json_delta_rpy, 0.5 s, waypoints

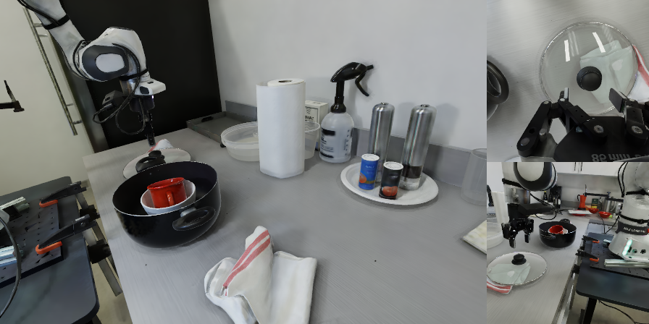R 451 172 117, 1 7 -100, 26 96 7, 70. Camera 250 -668 387, 51 74 -43, 79 -60 -9

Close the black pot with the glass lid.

{"arm": {"position": {"x": -2.6, "y": 11.0, "z": -5.4}, "rotation": {"roll": 1.2, "pitch": 0.7, "yaw": 0.6}, "grip": 0.79}}
